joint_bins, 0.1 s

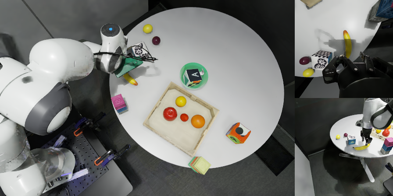R joints 0 27 19 -126 -16 150 -52, 518 195 98, 0 1 -100, -99 10 0, 59. Camera 340 -255 1063, 18 24 -95, 78 -63 -1

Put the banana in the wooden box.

128 129 128 129 127 129 128 167
